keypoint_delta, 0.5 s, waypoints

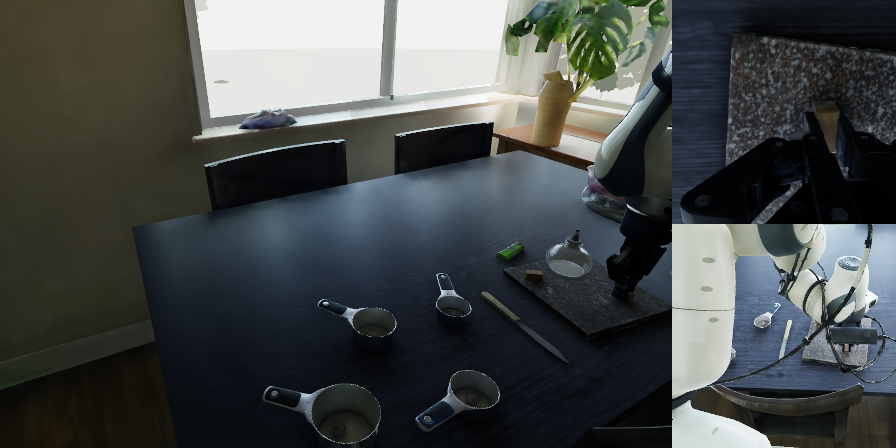R 525 453 626, 0 100 0, -89 0 -45, 15. Camera 483, 0 45 89, 100 0 0

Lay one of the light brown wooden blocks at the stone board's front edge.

R479471463488501491512500508
